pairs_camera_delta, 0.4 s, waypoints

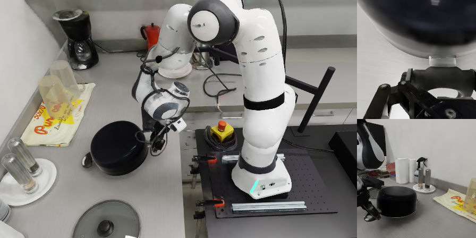R -116 118 1124, -39 71 59, -18 -68 71, 83. Camera 929, 0 -72 -70

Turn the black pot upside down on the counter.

position x=+1 y=+25 z=+18 rotation rx=-0.3 ry=-1.3 rz=-0.7 grip=-40
